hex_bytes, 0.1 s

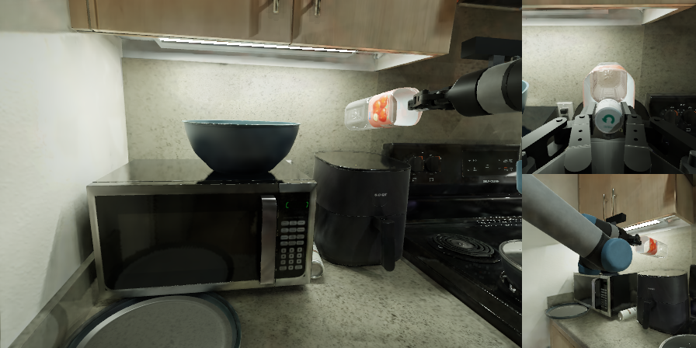R 343 -28 604, -17 12 98, 99 0 17, 28. Camera 427, 1 21 98, 100 -3 0

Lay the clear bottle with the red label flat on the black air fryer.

7068188E97FA878800FFF
